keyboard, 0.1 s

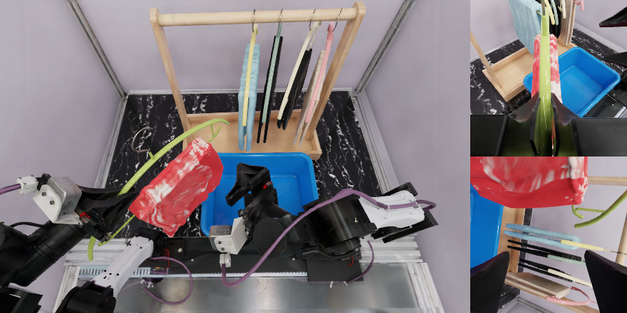R 14 523 230, -67 40 62, -19 -90 38, 88. L -205 457 186, 64 7 77, 77 -1 -64, 10. Camera 957, -1 87 50, 100 1 0

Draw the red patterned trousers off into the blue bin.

L> d8 r1 w8 k2 e2 l1 x10
